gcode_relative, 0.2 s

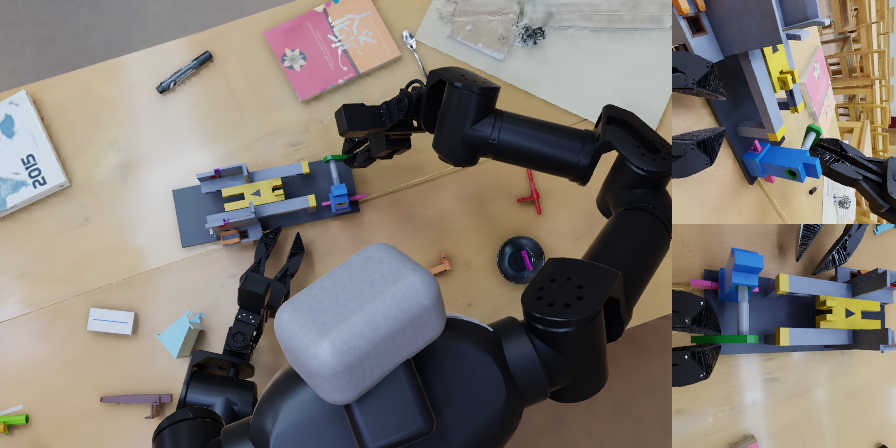R 410 -118 78, 8 49 -87, 99 -16 0, 8. L 316 38 42, 69 -59 -42, -65 -76 0, 28. Camera 96 24 1403, 15 -6 -99, -35 -94 0

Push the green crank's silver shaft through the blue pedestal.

T1 G91 G1 X-3.8 Y0.8 Z0.0 A-0.1 B0.1 C-0.1 S0.0
T2 G91 G1 X0.0 Y0.0 Z0.0 A0.0 B0.0 C0.0 S30.1
